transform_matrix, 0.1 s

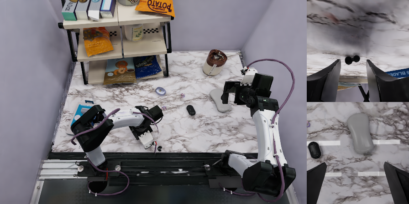R 290 -341 204, 75 3 -66, 3 -100 -1, 104. L 229 141 19, 21 18 -96, -55 83 3, 41. Camera -184 54 959, 50 -1 -86, -1 -100 1
right matrix: 0.660 0.029 0.751 0.290 0.012 -1.000 0.028 -0.341 0.751 -0.009 -0.660 0.204; gripper: 0.104
left matrix: -0.808 -0.551 0.209 0.229 -0.523 0.834 0.175 0.141 -0.271 0.032 -0.962 0.019; gripper: 0.041

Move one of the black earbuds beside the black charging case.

left matrix: -0.806 -0.553 0.213 0.230 -0.528 0.833 0.166 0.140 -0.269 0.021 -0.963 0.013; gripper: 0.042
